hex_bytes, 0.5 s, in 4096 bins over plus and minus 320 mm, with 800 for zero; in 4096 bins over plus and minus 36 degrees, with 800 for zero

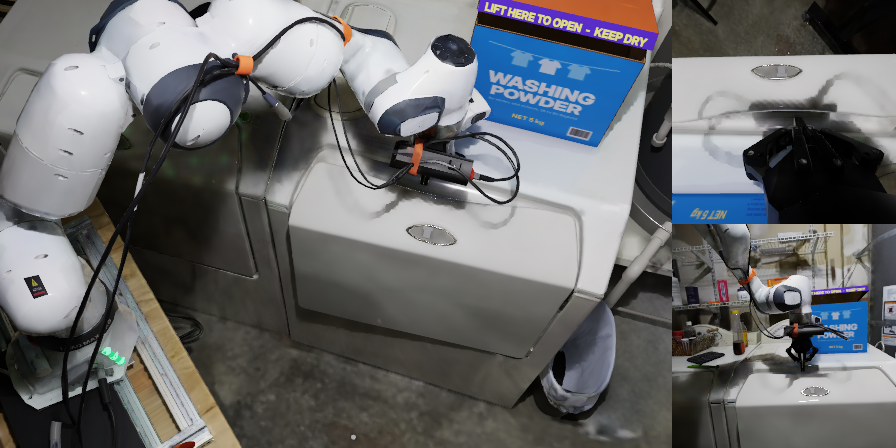R 169 1112 720, -1 100 -1, -96 0 29, 0. Camera 1113, 0 87 49, 100 0 0

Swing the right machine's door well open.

90282683D800800800FF6
